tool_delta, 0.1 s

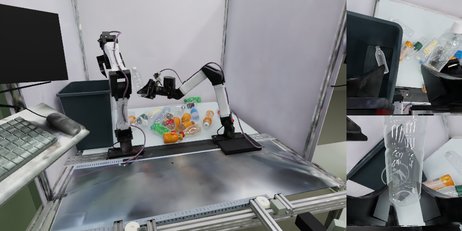R -213 338 1240, -96 -10 25, 16 57 81, 55. L -358 203 1201, -20 63 75, 92 -14 36, 86. Camera 608, -1 37 93, 100 2 0

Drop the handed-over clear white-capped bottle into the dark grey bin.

R500500500500500500460 L500552505476505499501
